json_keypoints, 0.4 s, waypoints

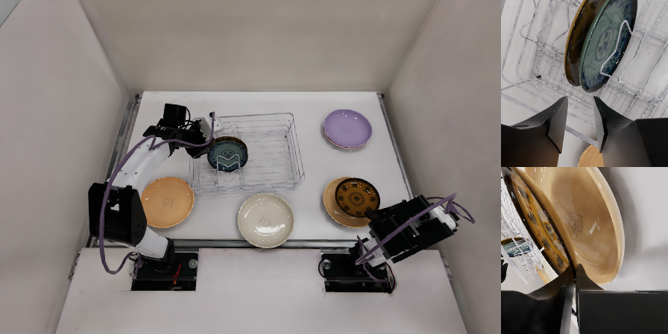R 156 -371 64, 64 38 -67, -58 -33 -74, 4. L 363 191 156, 45 -52 -72, -85 -49 -18, 29. Camera -170 26 940, 50 1 -87, 1 -100 0
{"right": {"points": [80.3, -416.5, 144.2, 163.5, -366.8, 72.4, 149.5, -374.7, 54.7]}, "left": {"points": [308.3, 253.2, 242.8, 341.9, 178.6, 151.6, 383.4, 202.7, 160.3]}}

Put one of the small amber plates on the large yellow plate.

{"right": {"points": [78.3, -412.7, 143.1, 159.2, -360.1, 71.1, 147.4, -366.3, 56.1]}, "left": {"points": [306.3, 252.2, 241.6, 338.9, 177.0, 150.6, 380.8, 201.3, 158.7]}}
